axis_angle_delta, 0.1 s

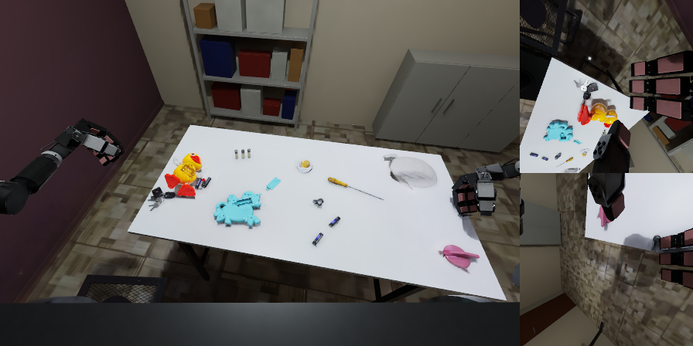R 473 -725 99, -16 61 -78, 11 -77 -63, 103, tips -35 86 166, 26 190 211, 24 219 189, 26 242 161. L 643 480 200, 66 -75 -3, -50 -46 73, 50, tips -24 -98 157, -28 -149 164, -33 -170 139, -32 -188 111. Base. Camera 111 2 738, 64 0 -77, 0 -100 0

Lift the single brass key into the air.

right position: 0.0 0.0 0.0; rotation: 0.36 0.14 0.92 0.2; gripper: 10.2; thumb: 0.0 0.0 0.0; index: 0.0 0.0 0.0; middle: -0.1 0.0 0.0
left position: 0.0 0.0 0.0; rotation: 0.55 0.05 -0.83 0.1; gripper: 4.9; thumb: 0.0 0.0 0.0; index: 0.0 0.0 0.0; middle: 0.0 0.0 0.0; ring: 0.0 0.0 0.0
